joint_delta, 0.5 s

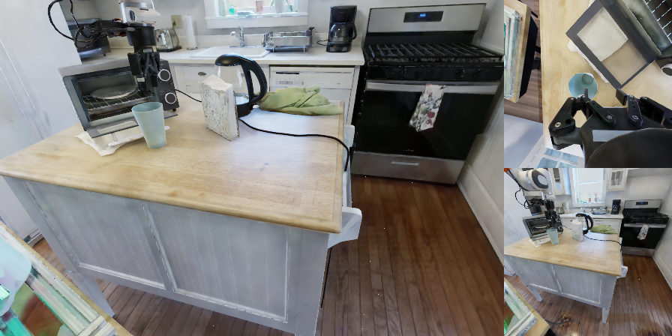R joints 31 14 -17 -111 5 116 77, 549 149 175, -13 -3 -99, 90 42 -13, 68. Camera 25 -564 383, 70 47 -53, 53 -85 -5

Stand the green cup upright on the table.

R510492505484474517483501
